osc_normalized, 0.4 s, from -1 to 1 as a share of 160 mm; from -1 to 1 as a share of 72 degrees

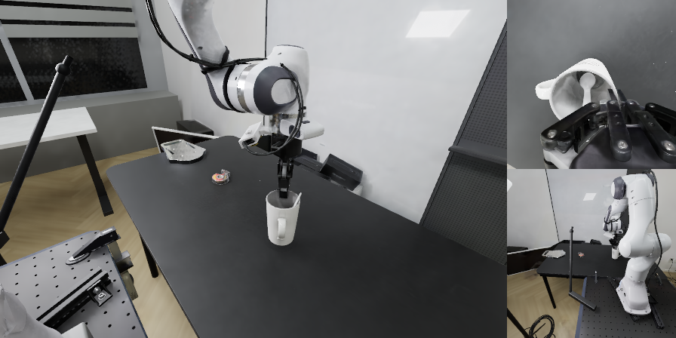R 566 27 154, -5 -6 -100, 78 62 -7, 6. Camera 150 -319 518, 58 66 -48, 75 -66 0

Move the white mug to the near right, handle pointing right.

[-0.255, -0.608, -0.007, 0.001, 0.005, 0.209, 1.00]
